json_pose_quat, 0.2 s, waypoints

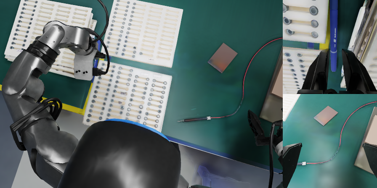R 225 -278 160, 73 30 -61, 34 -94 -6, 82. L 279 216 25, 9 2 -100, -16 99 1, 17. Camera 100 5 688, 16 5 -99, 28 -96 0
{"right": {"position": [0.225, -0.278, 0.160], "rotation": [0.099, -0.887, -0.141, -0.427], "gripper": 0.082}, "left": {"position": [0.279, 0.216, 0.025], "rotation": [0.045, -0.080, 0.996, 0.009], "gripper": 0.017}}

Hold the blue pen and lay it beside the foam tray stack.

{"left": {"position": [0.281, 0.216, 0.027], "rotation": [0.050, -0.082, 0.995, 0.006], "gripper": 0.016}}
